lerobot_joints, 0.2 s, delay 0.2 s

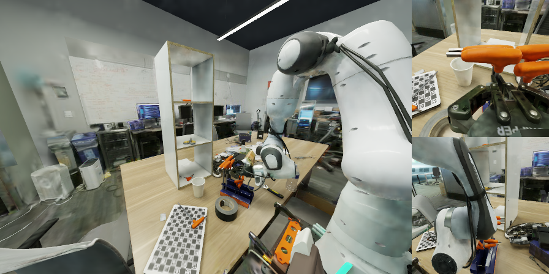R joints -11 23 -9 -152 137 113 5, 503 -37 185, 87 34 -35, 37 -93 0, 9. Camera 49 459 597, 78 -56 -27, -58 -81 0
{"j1.pos": -10.9, "j2.pos": 22.9, "j3.pos": -9.0, "j4.pos": -151.9, "j5.pos": 137.0, "j6.pos": 112.8, "j7.pos": 5.4, "grip.pos": 10}

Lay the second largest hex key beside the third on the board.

{"j1.pos": -10.9, "j2.pos": 7.4, "j3.pos": -9.6, "j4.pos": -157.4, "j5.pos": 132.8, "j6.pos": 120.1, "j7.pos": 11.5, "grip.pos": 0}
